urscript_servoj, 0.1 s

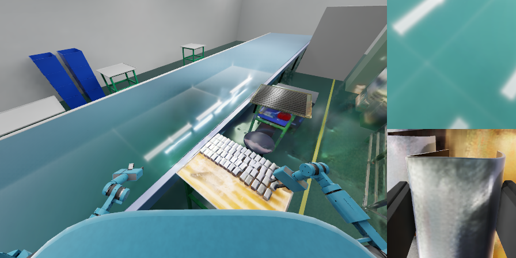R joints 112 -70 75 75 35 -79 -129, 437 -503 59, 21 22 -95, -65 -70 -30, 38. L joints -80 -90 105 -101 18 46 -22, 534 417 96, 74 1 -68, 1 -100 0, 72. Torso joints 432. Base. Camera 58 0 905, 73 2 -68, 0 -100 -3
servoj([1.9628, -1.2188, 1.3009, 1.3115, 0.6138, -1.3820, -2.2493]) # right
rq_move(119) # right
servoj([-1.4039, -1.5626, 1.8310, -1.7558, 0.3120, 0.8004, -0.3833]) # left
rq_move(0) # left
set_torso([0.432])
set_base([0.000, 0.000, 0.0000])

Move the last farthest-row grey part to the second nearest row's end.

servoj([1.9646, -1.2239, 1.2983, 1.3000, 0.6107, -1.3732, -2.2519]) # right
rq_move(131) # right
